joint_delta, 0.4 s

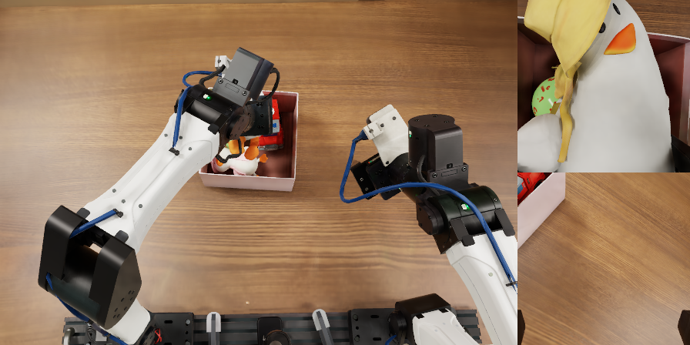R joints 11 60 51 -40 0 -22, 293 -191 199, 63 13 -76, 46 -86 24, 94. L joints -31 103 84 -45 -6 -29, 381 39 159, 43 -15 -89, -4 -99 15, 63. Camera 32 26 896, 31 -1 -95, -2 -100 0

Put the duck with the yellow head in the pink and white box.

R500500500500500500501 L500525439550510508527
